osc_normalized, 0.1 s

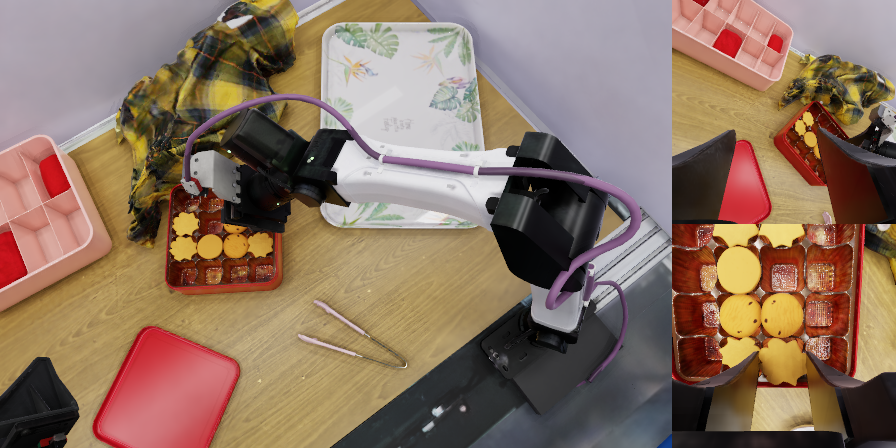R 413 -20 81, 34 56 -75, 85 -52 -1, 42. L 306 280 289, 96 3 -27, 17 -85 49, 76. Camera 150 -5 752, 24 -16 -96, -58 -82 -1

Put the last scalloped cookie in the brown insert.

[0.000, -0.002, -0.002, 0.000, 0.000, 0.000, 0.21, 0.001, -0.031, -0.039, 0.012, 0.053, -0.001, -0.24]
